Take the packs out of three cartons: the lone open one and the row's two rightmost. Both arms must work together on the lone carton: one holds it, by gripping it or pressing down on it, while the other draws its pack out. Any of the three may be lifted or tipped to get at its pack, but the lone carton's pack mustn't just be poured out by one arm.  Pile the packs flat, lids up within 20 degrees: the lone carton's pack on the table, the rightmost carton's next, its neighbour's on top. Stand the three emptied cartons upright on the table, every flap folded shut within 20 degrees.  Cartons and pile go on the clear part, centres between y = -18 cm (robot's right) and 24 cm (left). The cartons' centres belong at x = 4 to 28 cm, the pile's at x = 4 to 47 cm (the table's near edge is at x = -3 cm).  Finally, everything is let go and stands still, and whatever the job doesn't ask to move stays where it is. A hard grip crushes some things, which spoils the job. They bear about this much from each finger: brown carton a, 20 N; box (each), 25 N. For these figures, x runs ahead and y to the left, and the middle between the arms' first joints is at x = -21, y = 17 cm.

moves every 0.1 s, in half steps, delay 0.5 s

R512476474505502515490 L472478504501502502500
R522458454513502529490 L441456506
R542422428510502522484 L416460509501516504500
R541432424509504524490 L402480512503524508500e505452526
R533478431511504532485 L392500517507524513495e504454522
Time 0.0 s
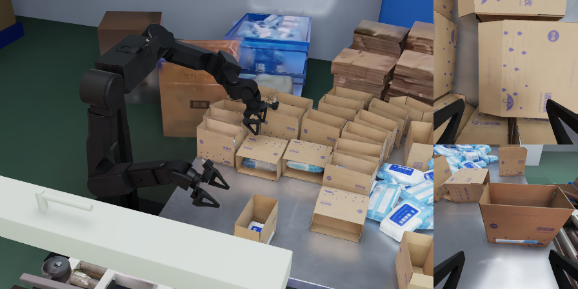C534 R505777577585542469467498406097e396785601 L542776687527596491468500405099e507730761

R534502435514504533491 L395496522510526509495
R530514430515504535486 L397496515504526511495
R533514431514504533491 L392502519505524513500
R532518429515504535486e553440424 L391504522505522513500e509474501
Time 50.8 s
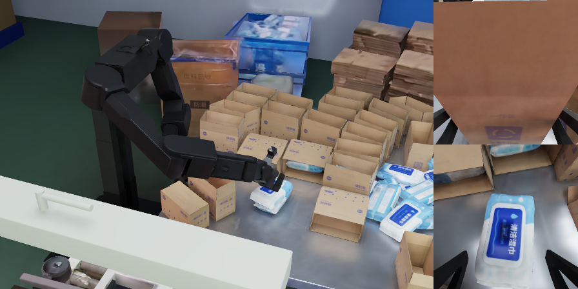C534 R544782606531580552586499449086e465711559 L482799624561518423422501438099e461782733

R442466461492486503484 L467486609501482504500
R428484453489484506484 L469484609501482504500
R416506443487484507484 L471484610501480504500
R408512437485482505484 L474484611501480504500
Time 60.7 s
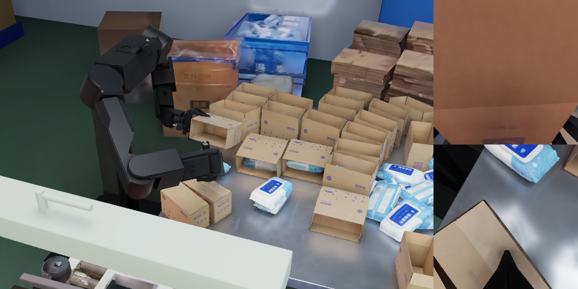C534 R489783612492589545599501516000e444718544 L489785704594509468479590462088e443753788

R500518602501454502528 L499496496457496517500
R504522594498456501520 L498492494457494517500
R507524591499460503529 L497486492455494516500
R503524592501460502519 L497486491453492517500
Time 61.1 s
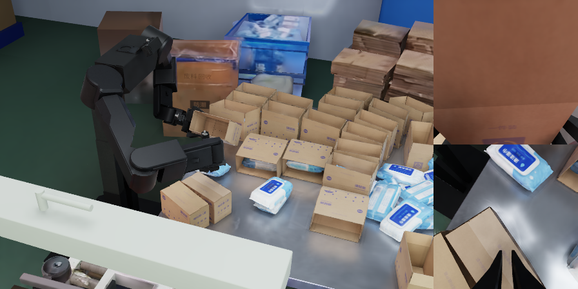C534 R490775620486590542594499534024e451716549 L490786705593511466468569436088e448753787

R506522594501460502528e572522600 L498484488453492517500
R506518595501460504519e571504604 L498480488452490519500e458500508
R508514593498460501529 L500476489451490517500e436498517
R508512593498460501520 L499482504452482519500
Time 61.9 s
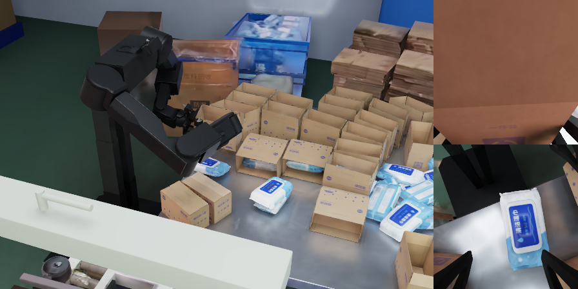C534 R488784657463589527556499583094e478723581 L490789705593518469467509406088e449756784

R504498494 L499488498
R504498494 L497488499
R505498496 L498492501
R506500498 L499496503
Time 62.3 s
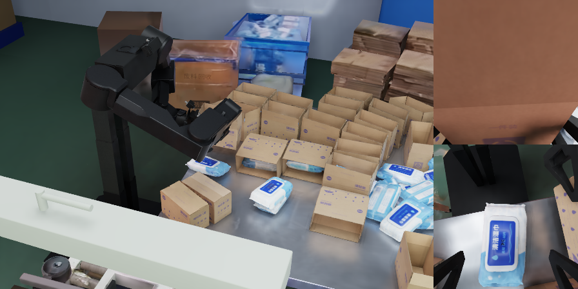C534 R488784663461589524550498587099e484720590 L490788705594518471470502405088e444756785

R504500499
hold
hold
hold
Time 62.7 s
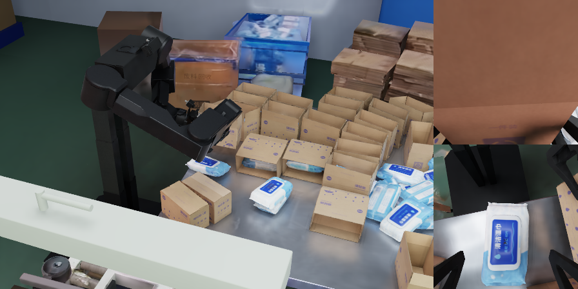C534 R488784662461589523550499587099e484719590 L490787705594518470470501405088e444756785

hold
R500534500500504500500
R499566498500508500500
R496580495498508501500e499516509
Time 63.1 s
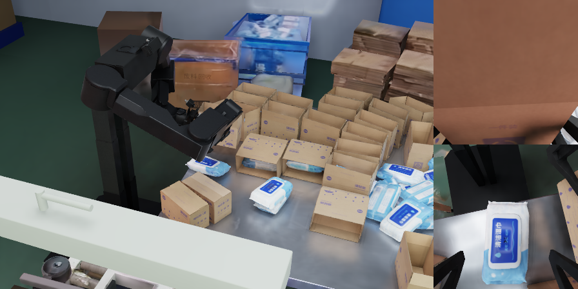C534 R489784662461589523550499587099e484720590 L490787705594518470470501405088e444756785

R482580498500504506500e503508514
R490568489494500502500
R499558496
R491556505e504512524
R483562510e504516530
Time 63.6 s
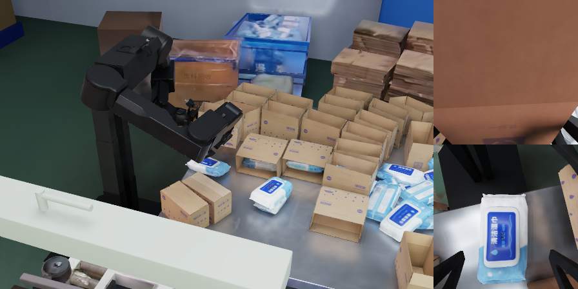C534 R490793663463589527554497584099e484721590 L490786705594518470470501405088e444756785

R486540507
R494516506
R496506506
R494506506
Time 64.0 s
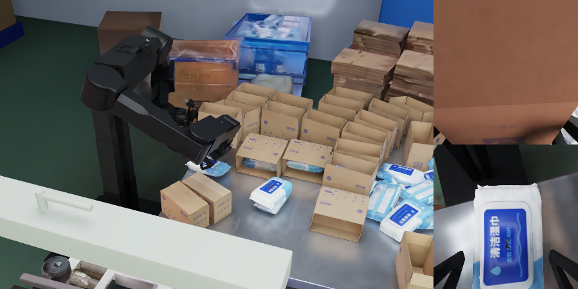C534 R490804661464590526555498583099e484723592 L490786705594518470470501405088e444756785

R496508506500498500492
R496508506500498500492
R493506505500498500484
R492506503500498500484
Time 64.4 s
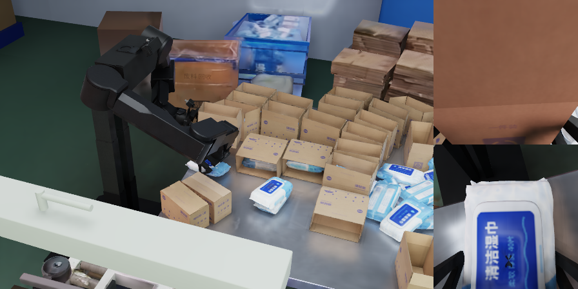C534 R489808661463590525555500584099e485723595 L490786705594518470470501405088e444756785

R492476503501498502484
R494446502501500502484
R507408495503510501484
R524384489508518497492e501426449
R547378471506526494492e503396442
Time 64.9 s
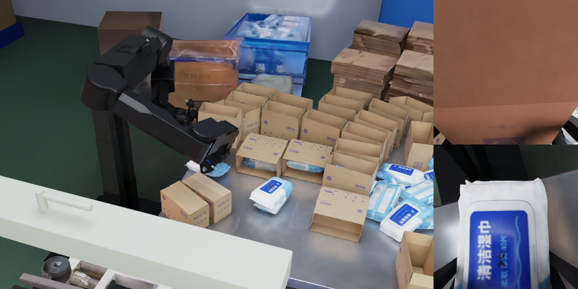C534 R489808661463590524555500584083e484723594 L490786705594518470470501405088e444756785

R552384454497526491492
R544410457499532496490
R541430454501536497490
R554454443499546498490
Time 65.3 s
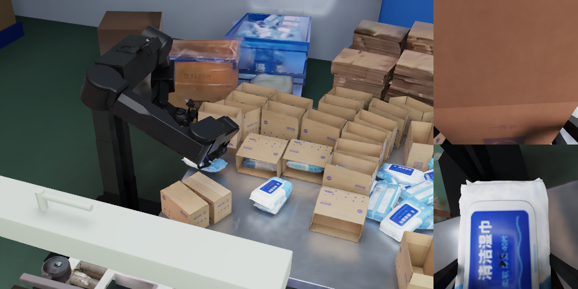C534 R489794661462588529563501578082e484716589 L490786705594518470470501405088e444756785

R564466435499552496490
R569480433499558498490
R575488431499562498490
R582492426497562499490
